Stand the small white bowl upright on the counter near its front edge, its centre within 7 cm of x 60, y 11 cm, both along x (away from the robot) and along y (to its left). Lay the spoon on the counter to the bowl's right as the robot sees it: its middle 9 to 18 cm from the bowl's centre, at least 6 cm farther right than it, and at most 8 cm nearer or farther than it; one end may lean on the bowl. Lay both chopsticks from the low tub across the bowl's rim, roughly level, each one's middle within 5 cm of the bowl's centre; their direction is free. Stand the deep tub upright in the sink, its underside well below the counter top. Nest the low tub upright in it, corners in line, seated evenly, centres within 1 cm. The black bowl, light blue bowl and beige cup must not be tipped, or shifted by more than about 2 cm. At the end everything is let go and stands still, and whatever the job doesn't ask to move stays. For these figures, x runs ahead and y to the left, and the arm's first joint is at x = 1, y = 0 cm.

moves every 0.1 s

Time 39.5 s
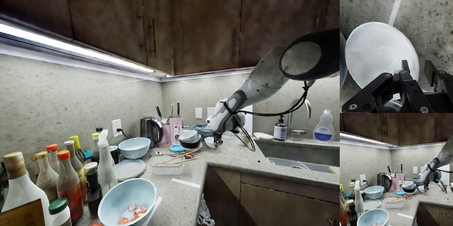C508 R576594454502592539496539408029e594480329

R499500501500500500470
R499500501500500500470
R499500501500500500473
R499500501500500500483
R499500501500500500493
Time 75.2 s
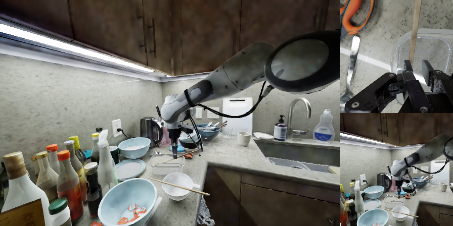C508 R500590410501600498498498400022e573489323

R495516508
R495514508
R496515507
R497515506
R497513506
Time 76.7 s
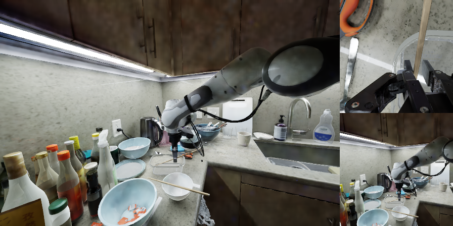C508 R500596411500600500498500400022e573491324

R498498502
hold
hold
hold
hold
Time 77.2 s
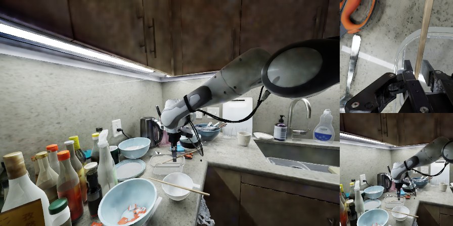C508 R499596412500600500497500400022e572492324

R502500499
R502500499
hold
hold
hold
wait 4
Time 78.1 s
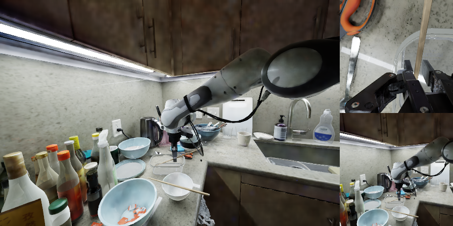C508 R500596412500600500497500400022e572492324

R500500500500499500479
R500500500500499500479
R500500499500499500481
R499500499500499500491
R499500499500499500494
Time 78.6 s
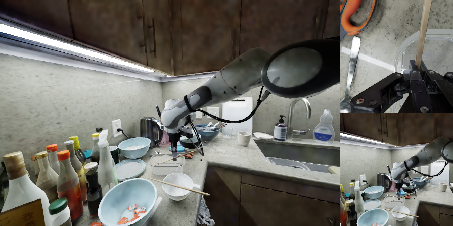C508 R500596412501600500498500400006e572491323

R499500499500499500494
R499500499500499500494
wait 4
R504480496
R508460492
R509454479500503504494
R509454465500507507494
R510464457500509508494
R509478449500512509494
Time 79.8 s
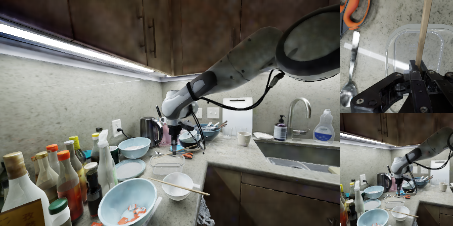C508 R499583407496600502494502400006e575480319

R509489443501513510494
R509495442501514511494
R509497440501514511494
R510496439502515511494
R510494442502515511494
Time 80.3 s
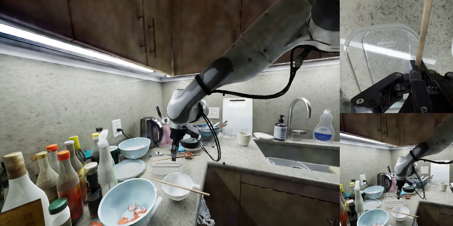C508 R498583390485599504481501402006e581466310

R510493441502515511494
R510493441503516512494
R511493446503516511494
R512498453502513509494
R513502461502511507494
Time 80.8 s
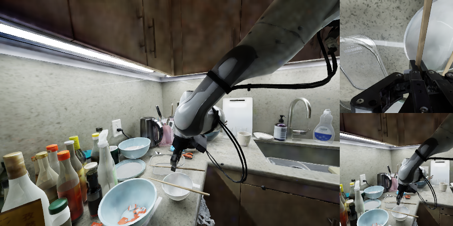C508 R497584372474596509468500405006e584458301

R512504470502509505494
R511504479502508504494
R509504486501507503494
R508503492501506503494
R507503496501505503494
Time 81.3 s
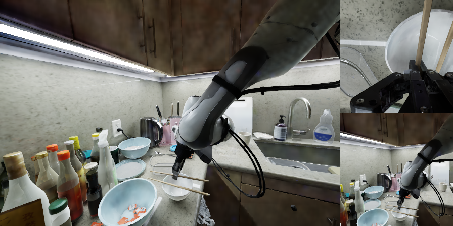C508 R499588366473596511464500407006e584457298

R506504498501504503494
R505503498501504503494
R504504499501504502494
R503506500501503502494
R503507500501503502494
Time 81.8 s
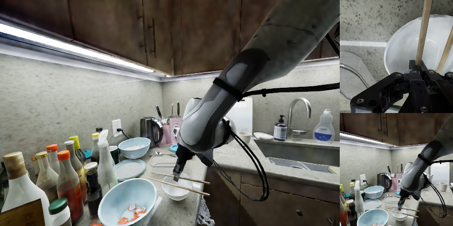C508 R499590365473596511463500407006e584457299

R503505500501503502494
R502503500501503502494
R502501501501503503494
R502499501501503503494
R502499501501503503494
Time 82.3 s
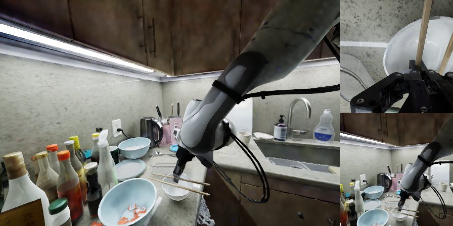C508 R499591365472595511463500407006e584458299

R503499501501503502494
R503500500
R503500500
R503499500
R502498500
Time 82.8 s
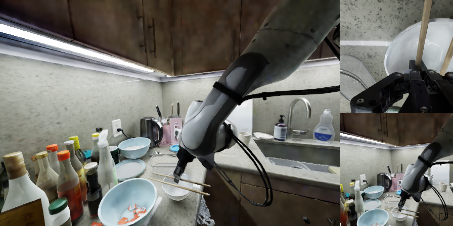C508 R500592365471595512461500408006e584457299

R501498500
R500498499
R500498499
R500498499
R500498499
R500498499
R500498499
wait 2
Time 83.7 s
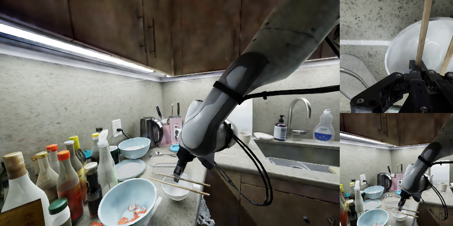C508 R500591365471595513461500408006e584457299

hold
hold
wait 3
R500500500500500500515
R500500500500500500515
R500500500500500500515
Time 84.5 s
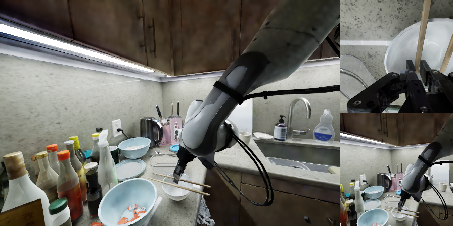C508 R500591365471595513461500408018e584457299

R500500500500500500506
hold
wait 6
R499482503
R497463507
R493455514500496496500
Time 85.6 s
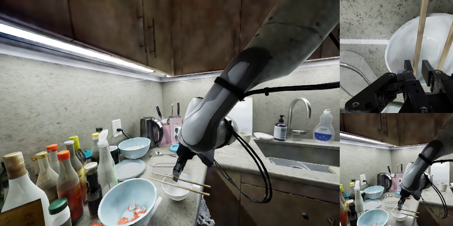C508 R499587366471595513461500408021e585456298

R490454521501492491500
R487462531503488486500
R484473538504486483500
R481484541504486483500
R480492542504487485500
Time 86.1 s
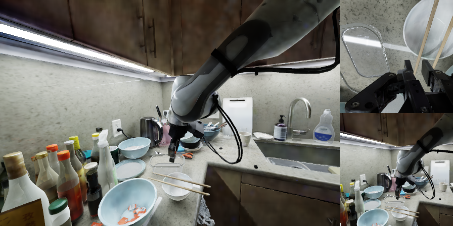C508 R496570373484598513476508403021e585454295

R479500540503489487500
R483507533502492490500
R485509530502492491500
R487508527502492492500
R489506526502492492500
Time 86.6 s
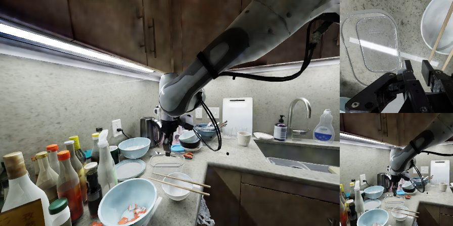C508 R492568381494599514484513402021e580460299

R490505524502492493500
R490505523501493494500
R491506522501493494500
R492506521501493494500
R492507521502493494500
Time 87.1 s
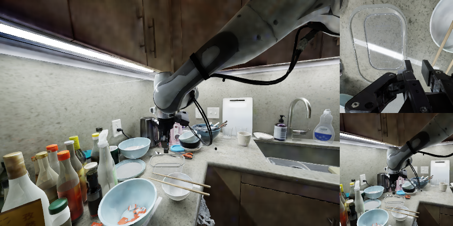C508 R490567385498599514489514402021e577463301

R493508518502494495500
R494509515501495496500
R496509513501496497500
R497509512501496497500
R498509512501496497500
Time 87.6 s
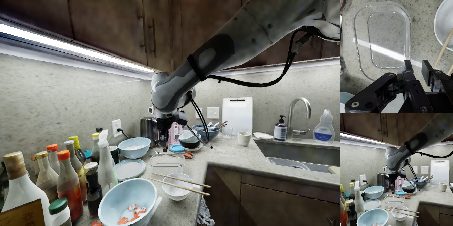C508 R489567386500599515491515401021e576464302

R498509511501496497500
R497508510501497498500
R497506507
R498503504
hold
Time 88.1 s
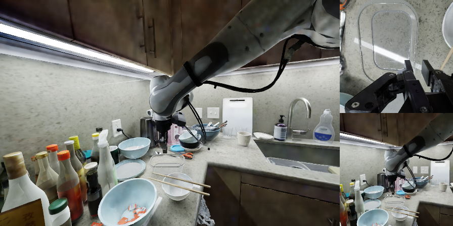C508 R488569389501599516495516401021e573467304

R500498500
R501497499
R502498498
R502499498
R502499498
R502499498
R502499498
R502499498
R502499498
R502499498
R502499498
R502499498
R502499498
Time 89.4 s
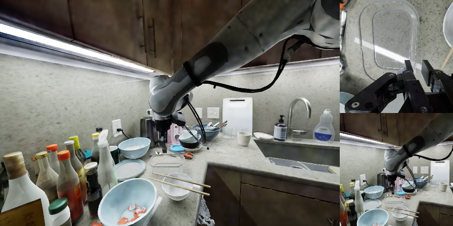C508 R488569389501599516495516401021e573467304

R502499498
hold
hold
hold
hold
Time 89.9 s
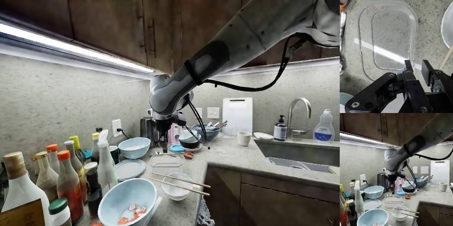C508 R488569388502599516495516401021e574467304

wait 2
R498516502500500500505
R497531503500500500505
R495540505
R493546507
R491546509
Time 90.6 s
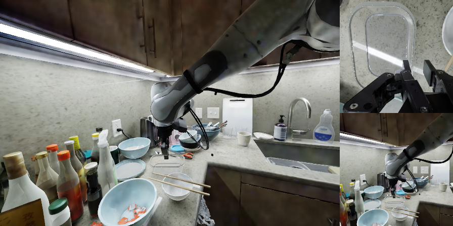C508 R489578388503599514495514401026e572469305

R491541509
R491534508
R491527508
R491521507
R492518507
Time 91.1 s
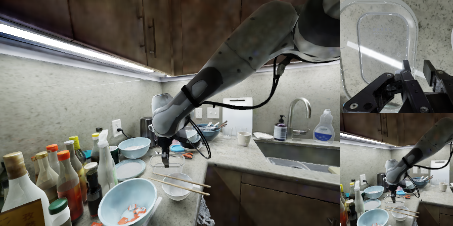C508 R489588388502599514496514401026e570473308

R492516507
R492516507
R493516506
R494516504
R494514504
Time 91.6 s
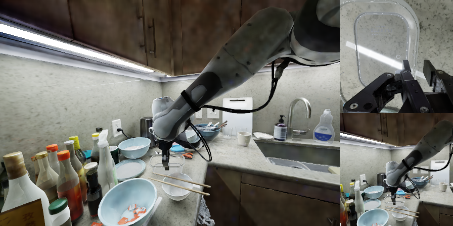C508 R489591388502599514496514401026e569475309

R494512504
R494509504
R494507505
R494507505
R494507505
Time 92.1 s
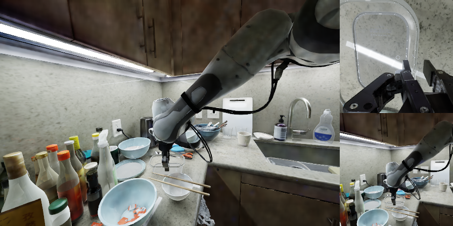C508 R489592388502599515496515401026e569475309

R494507504
R495505503
R496502503
R497500503
R498498503
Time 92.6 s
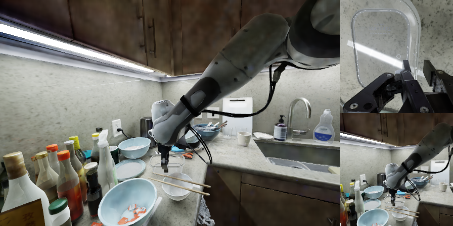C508 R488594389501599516495516401026e568476309

R499498502
hold
hold
hold
hold
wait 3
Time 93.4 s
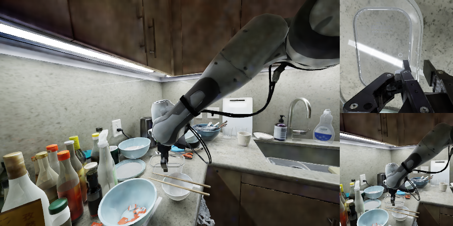C508 R488594389501599516495516401026e568477309

R501500499499500500474
R501500499499500500474
R501500499499500500476
R501500499499500500486
R501500500499500500495
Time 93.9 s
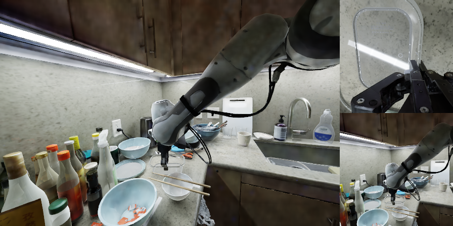C508 R488594389501599516495516401005e568477309

hold
hold
hold
hold
hold
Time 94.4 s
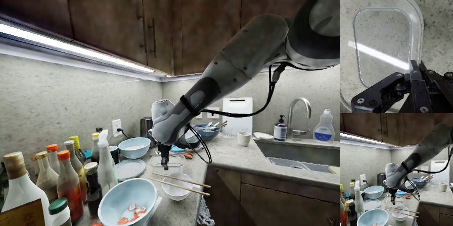C508 R488594390502599516494516401005e569476309

R499500499
R499479501
R500457504
R514444508
R530437509500500501496
R545452506500501501496
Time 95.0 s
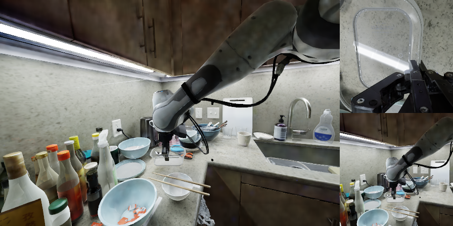C508 R491581394502599516493516402005e571473308

R554469502
R556486496499502500496
R556494493
R554496493500501501496
R552495495502501502496
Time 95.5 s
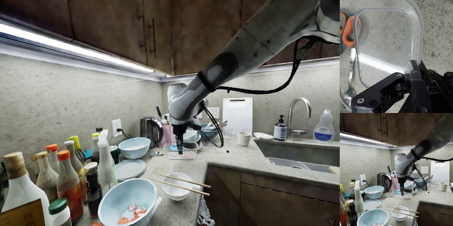C508 R509577397504599514490514401005e580464307

R552493496502501502496
R553492497502501502496
R552492496502501502496
R552492497502501502496
R553492497502502503496
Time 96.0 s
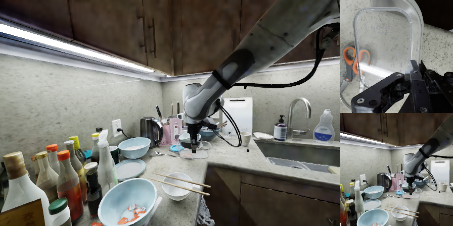C508 R527577399505599513487514402005e587459305

R551492497502502503496
R552492497503501503496
R552492497503501502496
R550492497503501502496
R550492497503501502496
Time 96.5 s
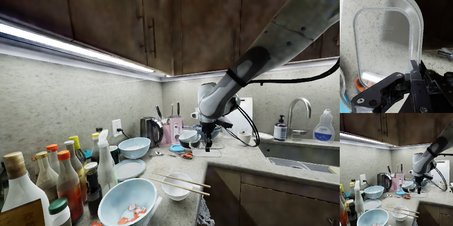C508 R546577402505599513484514402005e594455303

R550492497503501503496
R549492497502501503496
R550492498502502503496
R550492499503502502496
R548493499503502502496
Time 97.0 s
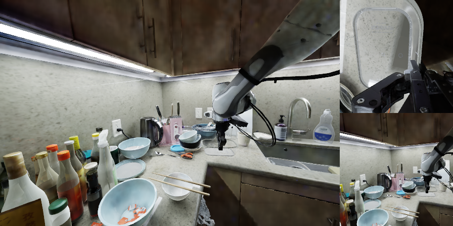C508 R564577404506599513480513403005e599453301

R548493498503501502496
R548494498503501502496
R547494499503501503496
R547494500504501503496
R548494500504502502496
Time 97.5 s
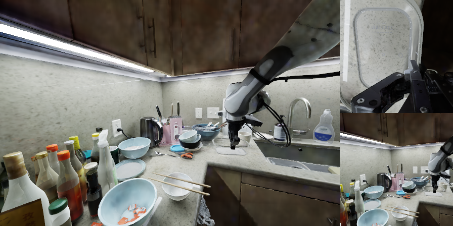C508 R582578406506599512477513403005e604451301

R547494500504502502496
R547494500503502502496
R547495500503501502496
R546495501503501502496
R546495501504501502496
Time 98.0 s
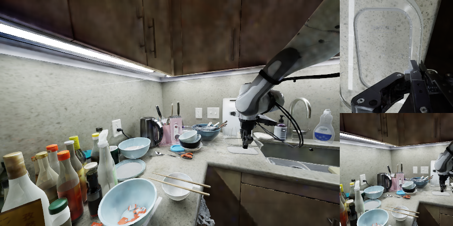C508 R601578408506599512474513404005e609451302

R546496502504502501496
R546497502504502501496
R546498503504502501496
R546499504504501501496
R546501505504501501496
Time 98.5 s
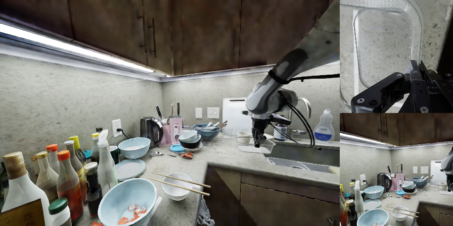C508 R618578410505599512471513405005e613451302

R547502507503501501496
R547503508503502500496
R547503511503502500496
R547503513503502500496
R548503514504502500496
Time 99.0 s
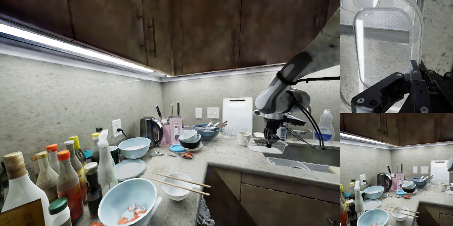C508 R636580411505599512468513406005e617452305

R548503513503502500496
R549503513503502499496
R550503513503502499496
R549502513503502499496
R549502513503502499496
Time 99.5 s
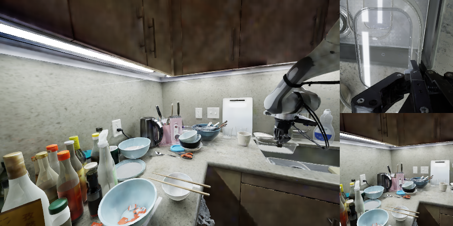C508 R653581414506599513465514408005e622455310

R550502513
R549502512502501500496
R548507512501502500496
R547512511
R545515511501502500496
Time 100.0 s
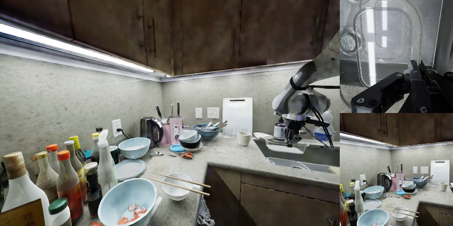C508 R671584417506599514462515409005e627460315

R535525510
R526534509
R518538508
R511529509
R508525510503500498496
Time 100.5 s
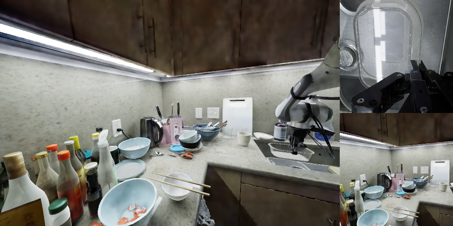C508 R679597417505599511461513409005e631467322

R506519509503500498496
R505516508504500498496
R505514507504500499496
R505512506504500499496
R506509506504500499496
